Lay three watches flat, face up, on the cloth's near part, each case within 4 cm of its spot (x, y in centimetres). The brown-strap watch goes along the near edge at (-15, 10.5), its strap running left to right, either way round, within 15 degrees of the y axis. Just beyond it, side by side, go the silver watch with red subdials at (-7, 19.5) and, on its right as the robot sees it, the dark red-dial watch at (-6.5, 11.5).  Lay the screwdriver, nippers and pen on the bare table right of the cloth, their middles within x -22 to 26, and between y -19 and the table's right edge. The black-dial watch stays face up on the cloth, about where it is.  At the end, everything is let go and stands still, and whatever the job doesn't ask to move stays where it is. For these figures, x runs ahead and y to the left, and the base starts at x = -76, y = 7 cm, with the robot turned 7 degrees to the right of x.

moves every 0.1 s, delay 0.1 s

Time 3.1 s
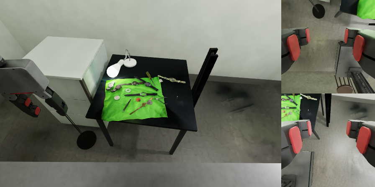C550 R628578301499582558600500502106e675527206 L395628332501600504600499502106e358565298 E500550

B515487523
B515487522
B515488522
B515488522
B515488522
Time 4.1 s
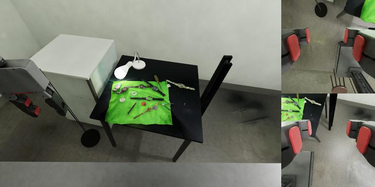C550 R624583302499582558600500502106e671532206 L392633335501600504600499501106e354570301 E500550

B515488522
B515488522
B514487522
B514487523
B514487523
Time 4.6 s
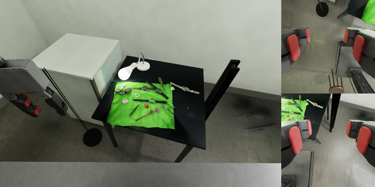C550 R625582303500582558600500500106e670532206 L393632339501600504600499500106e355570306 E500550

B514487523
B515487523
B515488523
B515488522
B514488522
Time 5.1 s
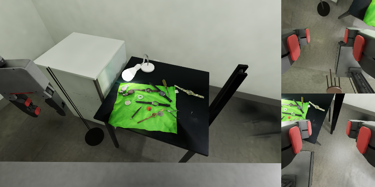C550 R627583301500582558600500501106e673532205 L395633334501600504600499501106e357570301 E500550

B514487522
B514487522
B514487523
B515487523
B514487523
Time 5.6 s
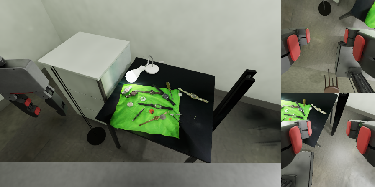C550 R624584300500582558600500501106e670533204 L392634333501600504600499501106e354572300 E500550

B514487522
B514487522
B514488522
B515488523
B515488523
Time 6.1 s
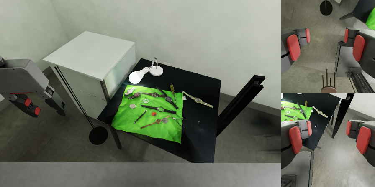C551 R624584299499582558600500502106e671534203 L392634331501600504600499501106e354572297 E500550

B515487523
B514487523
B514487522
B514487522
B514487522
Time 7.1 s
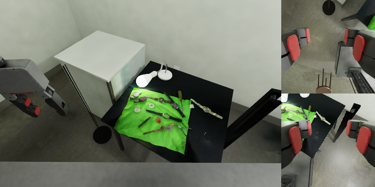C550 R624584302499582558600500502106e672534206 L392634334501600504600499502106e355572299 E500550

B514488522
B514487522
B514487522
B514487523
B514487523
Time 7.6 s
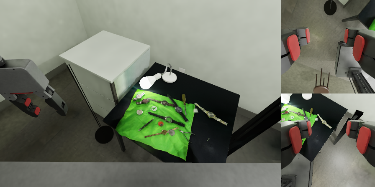C551 R624585301499582558600500502106e672535206 L392636332501600504600499502106e355573298 E500550

B514487523
B514487523
B514487522
B514487522
B514487522
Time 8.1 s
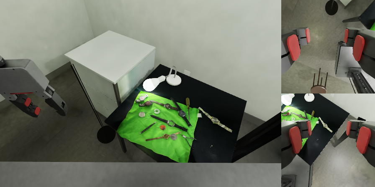C551 R620584297500582558600500501106e666534200 L389635332501600504600499500106e351572298 E500550

B514487523
B510490517
B507493512
B503496507
hold
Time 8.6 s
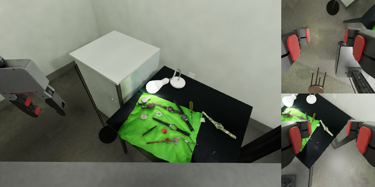C551 R624585298500582558600500501106e670535201 L392635332501600504600499501106e355573298 E500550

hold
hold
hold
R499499502e501501501
R495499509501498502500e503505503
R490499519503495505500e506513506
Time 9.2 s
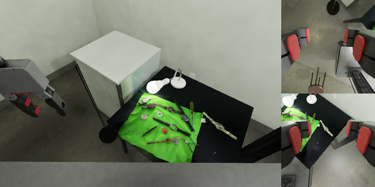C551 R624585298498581558600501502106e671536202 L393635332501600504600499500106e355573298 E500550

R486498528504493507500e509520509
R483497536505492509500e510523513
R481498543507491510500e511530515
R482498549508491511500e510536516
R484499554510491512500e508541516
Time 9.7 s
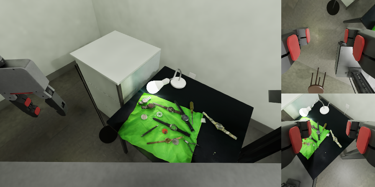C551 R615584319476572565597516518106e676550208 L393635332501600504600499500106e355573298 E500550

R489503558511492512500e505548515
R493510560511494512500e501551515
R497511563513496511500e497555514
R502520562513499510500e491557511
R505533559512501508500e485559508
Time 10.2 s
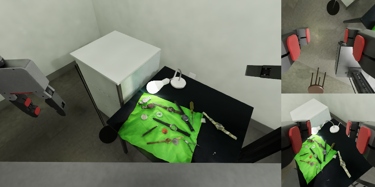C550 R613588352457549576590528533106e674577215 L393635332501600504600499500106e355573298 E500550

R507545555511503506500e478560504
R507553548510504504500e472558500
R503562541510505502500e465557496
R498569533508507500500e459553491
R493573523506508499500e455548489
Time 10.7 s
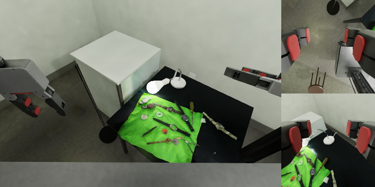C550 R617619376462532587592527530106e659606215 L393635332501600504600499500106e355573298 E500550

R488573515506507497500e451542486
R480573507504507495500e448536485
R475567500503507494500e447530484
R471560494502506494500e447524484
R468552491501506494500e448518484
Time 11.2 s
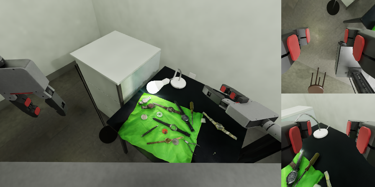C550 R606656379476529593597515520106e633624208 L393635332501600504600499500106e355573298 E500550

R466543489501505493500e452512486
R467534488501505494500e454508487
R470527488500504495500e459505489
R474519490500503495500e464502491
R478514492500502496500e472501493
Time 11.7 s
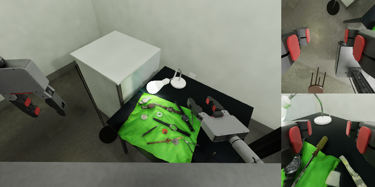C550 R589674373487530594599504512106e612629202 L393635332501600504600499500106e355573298 E500550

R484508494500502497500e480500495
R492504496e486500496
R497502498e496500499
hold
hold
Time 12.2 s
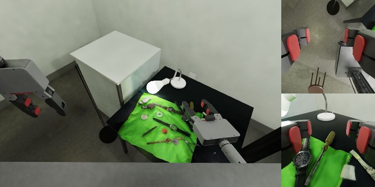C550 R584676372490531595599501511106e605629200 L393635332501600504600499500106e355573298 E500550

hold
hold
R499506501500500499493
R498512501499500499493
R499513500499500499487
R498513500500499499487e515501507
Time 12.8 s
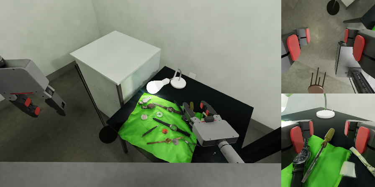C550 R583681371490532594599500511088e607630201 L393635332501600504600499500106e355573298 E500550

R498510501500499499487
R499509501500500499487
R500510500500500500496
R500505500500500500487e513499505
R501503500500500500506
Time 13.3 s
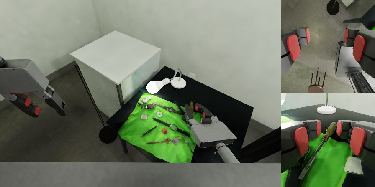C550 R583686371490532594599499511061e612630204 L393635332501600504600499500106e355573298 E500550

R501503500
R500501500500500500487
R500500500500500500487
R500500500500500500487
R500500500500500500487
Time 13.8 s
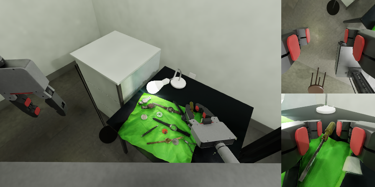C550 R584686372490532594599500511031e615630205 L393635332501600504600499500106e355573298 E500550

R500500500500500500487
R500500500500500500487
R500500500500500500492
R500500500500500500491
R500500500500500500495
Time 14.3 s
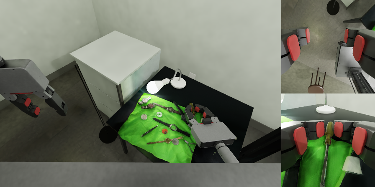C550 R584686372490532594599499511008e615630205 L393635332501600504600499500106e355573298 E500550

hold
hold
hold
R500495500
R500490500
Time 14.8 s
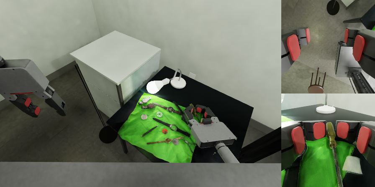C550 R583686371489532594599499512003e613630204 L393635332501600504600499500106e355573298 E500550

R499487500
R500486500
R499486500
R499488499
R499489500
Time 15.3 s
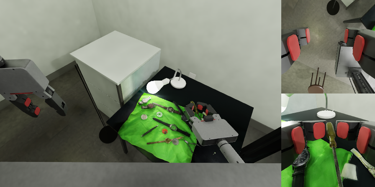C550 R583678372490532594599500511003e604630201 L393635332501600504600499500106e355573298 E500550

R499494500
hold
hold
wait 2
R502500500e501500500
R507500499501500498498e510499499
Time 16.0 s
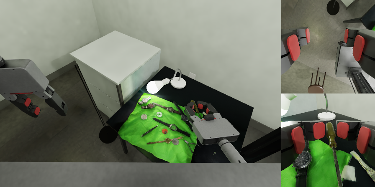C550 R583676372489532594599500511003e601629200 L393635332501600504600499500106e355573298 E500550

R512500497501500497498e524498498
R517500495501500497498e533496497
R518498493503499495498e544493497
R519497489503498495498e554487498
R515497484503496495498e558482499
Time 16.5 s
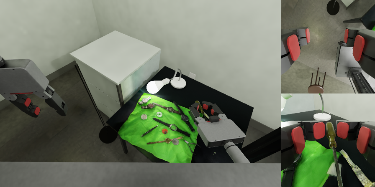C550 R591675369490528595599492512003e618625199 L393635332501600504600499500106e355573298 E500550

R511498479504495496498e560476501
R507498474503493497498e560470504
R503500468502491498498e559464507
R502503461501490500498e556459510
R500503456499489501498e551456512
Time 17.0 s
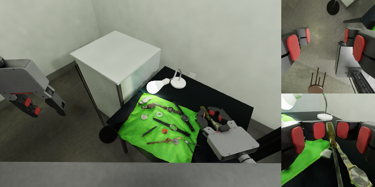C550 R594675354478524595596489525003e648610201 L393635332501600504600499500106e355573298 E500550

R500504452497488502498e545454515
R503505451496489502498e538455517
R504505453496490502498e530459517
R504504456495491503498e523464516
R505502463495493503498e518468514
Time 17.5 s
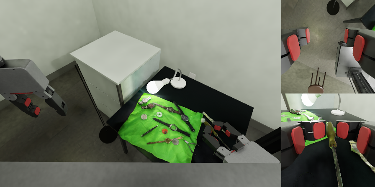C550 R595677329459529587590495544003e667589208 L393635332501600504600499500106e355573298 E500550

R504501472495495502498e512477511
R504500484497497501498e507486506
R502500494e502495502
hold
hold
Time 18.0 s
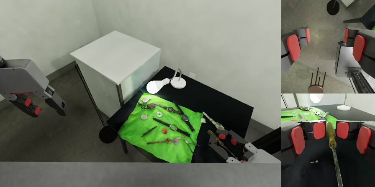C550 R596678321454532583588499548003e671582211 L393635332501600504600499500106e355573298 E500550

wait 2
R499506500
R498512501
R498514501500500501498
R498513501
R498511501
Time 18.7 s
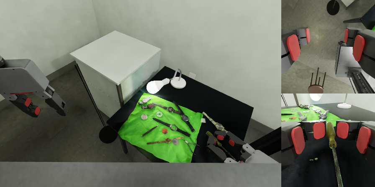C550 R595683321454532583587500549003e670585211 L393635332501600504600499500106e355573298 E500550

R499507501
R500506500
R500504500500500501540
R499501500500500501540
R500494500500500500540
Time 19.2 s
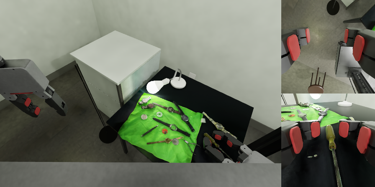C550 R595686321454531583587501549047e669588212 L393635332501600504600499500106e355573298 E500550

R500488500500500500540
R500486500500500500540
R501487500500500500524
R501487499500500500508
R500487499
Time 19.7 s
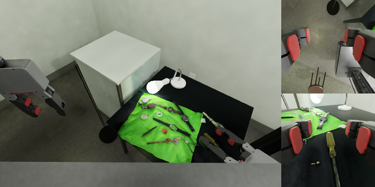C550 R594678321453530583587501549106e671583212 L393635332501600504600499500106e355573298 E500550

R500487500
R500487500
R501490500
R501496500
hold
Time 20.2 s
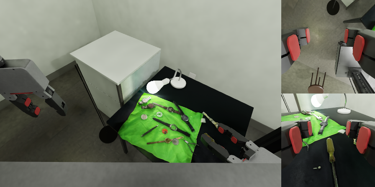C550 R594673321453531583587501549106e672579212 L393635332501600504600499500106e355573298 E500550

hold
hold
R498501498501499500500e499503500
R492504493504497502500e495516500
R480507484508494504500e489532501
R464506477510490506500e483542505
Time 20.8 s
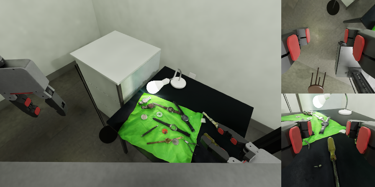C550 R591675318449525582585500552106e670584213 L393635332501600504600499500106e355573298 E500550

R453503471510487508500e481543509
R453499470508487508500e482537511
R466498478505490506500e487524509
R487498492502496502500e495510504
R497499498
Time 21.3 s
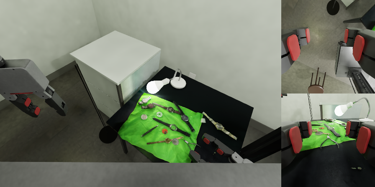C550 R572676306433510574574502567106e663600216 L393635332501600504600499500106e355573298 E500550

hold
hold
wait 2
R500506501500500500493
R500512501501500500493
R500513501501500500491
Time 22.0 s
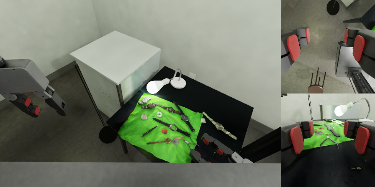C550 R574678306434510574575500567097e662601216 L393635332501600504600499500106e355573298 E500550

R500513501500500500495
R500513501500500500508
R499512501
R500508500e496506508
R500506500e497505508
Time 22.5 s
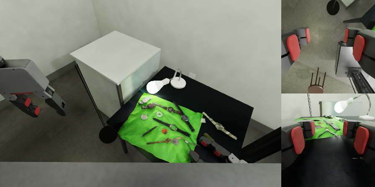C550 R573685306433510574574501567093e658607218 L393635332501600504600499500106e355573298 E500550

R500507501
R499506501
R499505500
R500504500
R500503500
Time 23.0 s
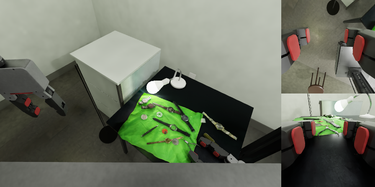C550 R573687307434509574575501567091e656610220 L393635332501600504600499500106e355573298 E500550

R500502500500500499487
R500500500500500499487
R500500500500500500487
R500501500500500500487
R500500499500500500487
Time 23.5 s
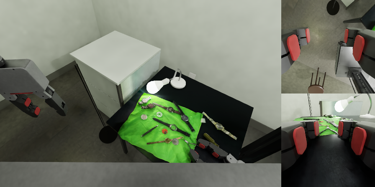C550 R573687307434509574575501567061e656610220 L393635332501600504600499500106e355573298 E500550

R501500500500500499487
R500500500500500500487 B500500500
R500500500500500500487
R499502499500500500489
R500501499500500500487
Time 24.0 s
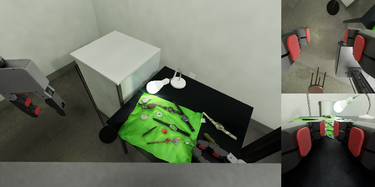C550 R573686308434508574575500566007e656609220 L393635332501600504600499500106e355573298 E500550

R500496499499500500496
R501493498499500499487
R501489498500500499496
R501487499
R501487500
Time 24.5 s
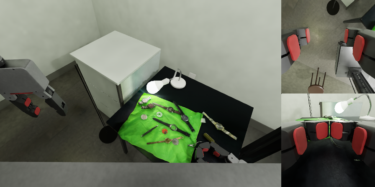C550 R573682307433509574574500567002e659606219 L393635332501600504600499500106e355573298 E500550

R501493500
hold
hold
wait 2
R500498500500500500540
R500496499500500500540
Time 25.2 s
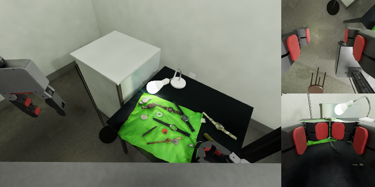C550 R573680307433509574574500567003e661604219 L393635332501600504600499500106e355573298 E500550

R500498499500500500540
R500500500500500500540
R500500500500500500540
R500499500500500500531
R500500500500500500524
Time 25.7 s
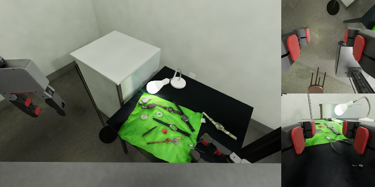C550 R573679306433509574574500567098e661603218 L393635332501600504600499500106e355573298 E500550

R500500500500500500508
hold
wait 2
R504503499498501499492
R508507497497502498492
R509508497497502497484
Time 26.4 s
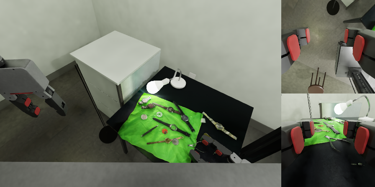C550 R575681306435512575575501566099e662602218 L393635332501600504600499500106e355573298 E500550

R508506498497502498492
R506504499498501499486
R503502499499500499492
R501500500500500500484
R500499500500500500484
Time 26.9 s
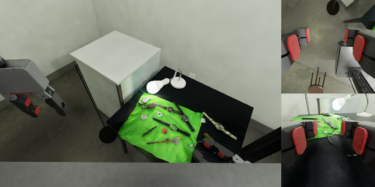C550 R577683305436516575576501565022e663599217 L393635332501600504600499500106e355573298 E500550

hold
R500500501500500500484
R500500501500500500484
R500500500500500500484
R500500500500500500485
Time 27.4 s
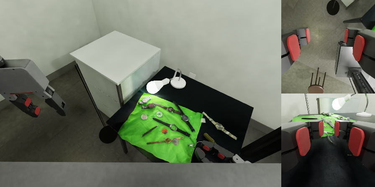C550 R577683305436516575577501564012e664599217 L393635332501600504600499500106e355573298 E500550

R500500500500500500516
hold
hold
R500500500500500500510
hold
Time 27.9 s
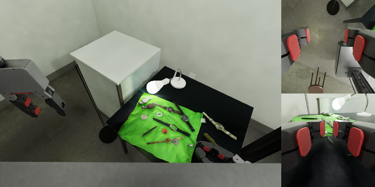C550 R577683305436516575577501564033e664599217 L393635332501600504600499500106e355573298 E500550

hold
R500500500500500500507
R500500500500500500509
hold
R500500500500500500505
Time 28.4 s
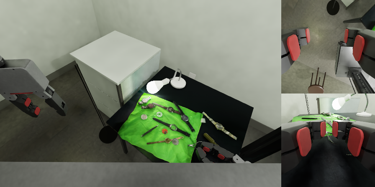C550 R577683305436516575577501564011e664599217 L393635332501600504600499500106e355573298 E500550

R500500500500500500514
hold
hold
R500500500500500500510
R500500500500500500508
